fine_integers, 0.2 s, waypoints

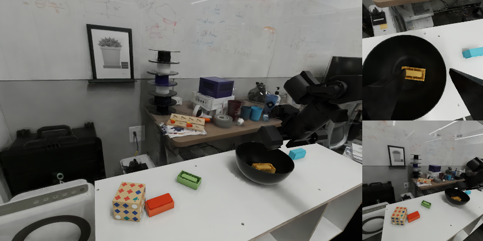R 575 -102 100, 48 -16 -87, -23 -97 5, 74. Camera 290 392 371, 82 -42 -40, -43 -90 7
57460,-10245,9980,29127,-3205,7698,7380

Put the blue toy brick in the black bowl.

54970,-16825,11303,29303,-2646,8914,8260
